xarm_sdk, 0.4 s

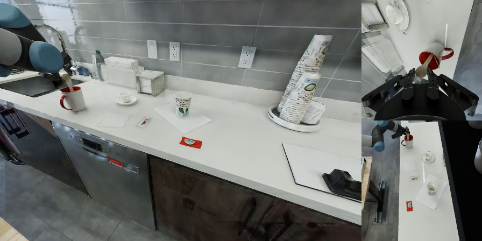R 590 300 182, 53 38 -76, -85 19 -50, 34. Camera 155 -443 385, 79 30 -53, 37 -93 3
arm.set_servo_cartesian([590.0, 300.5, 181.9, -146.5, 25.0, -87.0])
arm.set_gripper_position(340)

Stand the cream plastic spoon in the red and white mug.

arm.set_servo_cartesian([591.7, 298.8, 155.5, -146.9, 25.0, -87.3])
arm.set_gripper_position(1)
